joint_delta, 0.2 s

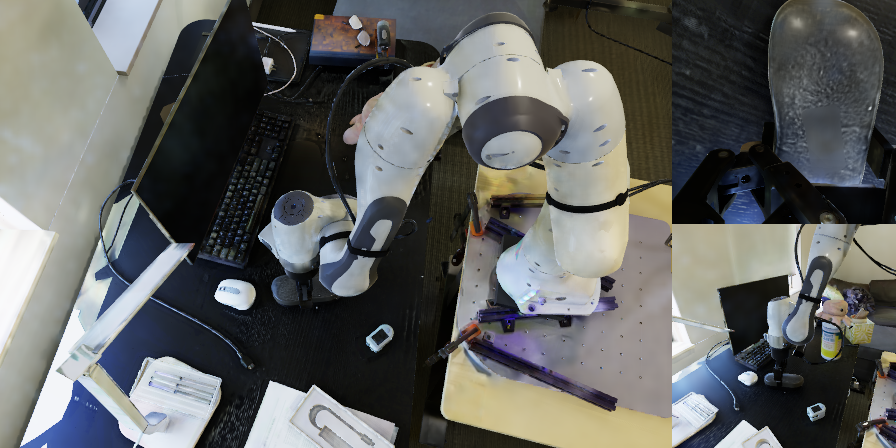R joints -1 27 14 -136 -6 162 -1, 479 139 33, -2 8 -100, -34 94 8, 67. Camera 304 495 1161, 12 -42 -90, -97 -24 -1

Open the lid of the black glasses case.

R563489449497457496558460
